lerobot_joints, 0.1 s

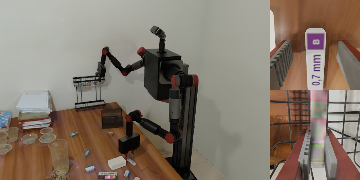R joints 134 -42 -78 -89 29 128 -26, 416 -644 282, 18 -18 -97, 7 -98 19, 10. L joints -93 -79 141 -108 -10 100 13, 351 262 21, 1 -1 -100, -92 -39 -1, 42. Torso joints 651. Base. Head -6 51. Camera 659 1541 978, -25 -91 -34, -96 26 0
{"right_j1.pos": 134.0, "right_j2.pos": -41.6, "right_j3.pos": -78.5, "right_j4.pos": -88.6, "right_j5.pos": 28.6, "right_j6.pos": 127.6, "right_j7.pos": -25.6, "right_grip.pos": 15, "left_j1.pos": -93.4, "left_j2.pos": -78.5, "left_j3.pos": 141.3, "left_j4.pos": -107.8, "left_j5.pos": -9.8, "left_j6.pos": 99.8, "left_j7.pos": 13.5, "left_grip.pos": 60, "t1.pos": 650.7, "forward.pos": 0.0, "left.pos": 0.0, "turn_left.pos": 0.0, "pan.pos": -6.0, "tilt.pos": 51.0}

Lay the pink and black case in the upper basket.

{"right_j1.pos": 132.0, "right_j2.pos": -41.6, "right_j3.pos": -77.5, "right_j4.pos": -88.2, "right_j5.pos": 29.3, "right_j6.pos": 126.2, "right_j7.pos": -26.1, "right_grip.pos": 35, "left_j1.pos": -93.2, "left_j2.pos": -78.5, "left_j3.pos": 141.3, "left_j4.pos": -106.5, "left_j5.pos": -9.6, "left_j6.pos": 98.6, "left_j7.pos": 13.7, "left_grip.pos": 60, "t1.pos": 650.7, "forward.pos": 0.0, "left.pos": 0.0, "turn_left.pos": 0.0, "pan.pos": -6.0, "tilt.pos": 50.9}
